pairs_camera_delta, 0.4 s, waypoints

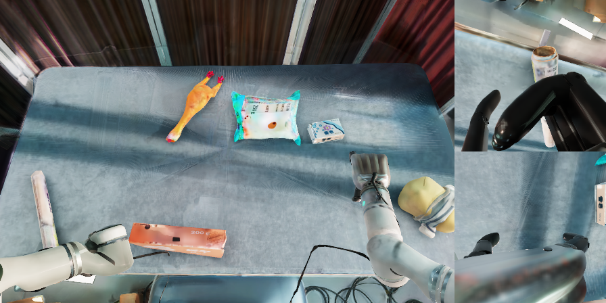R 339 75 794, 4 39 92, 10 -92 39, 99, tips -1 72 137, -7 157 143, -16 79 91, -33 80 77, -49 79 65. L -444 282 769, -8 14 99, -95 28 -11, 79, tips -9 79 138, 0 144 151, 11 78 90, 26 80 78, 42 87 67. Camera 863, -3 -46 -88

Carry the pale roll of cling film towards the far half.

R: position x=+0 y=+0 z=+0 grip=+5 thumb thumb_x=+0 thumb_y=+0 thumb_z=+0 index index_x=+0 index_y=+0 index_z=+0 | L: position x=-20 y=+21 z=-12 rotation rx=+0.8 ry=-4.3 rz=-7.1 grip=-3 thumb thumb_x=+0 thumb_y=+0 thumb_z=+0 index index_x=+0 index_y=+0 index_z=+0
